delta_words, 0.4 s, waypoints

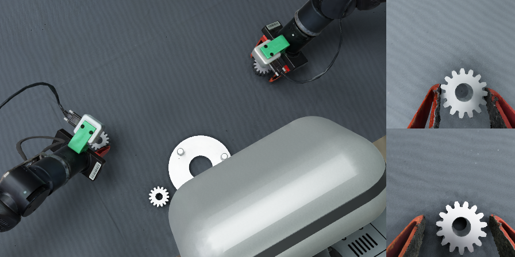R 159 1011 300, -47 82 -33, -57 1 82, 60. L -198 981 124, 34 82 45, 81 -1 -58, 42. Camera 1031, 0 99 16, 100 0 0

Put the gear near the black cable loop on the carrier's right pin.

R right 0 open 1 L right 135 up 24 near 22 tipaway 0 close 14
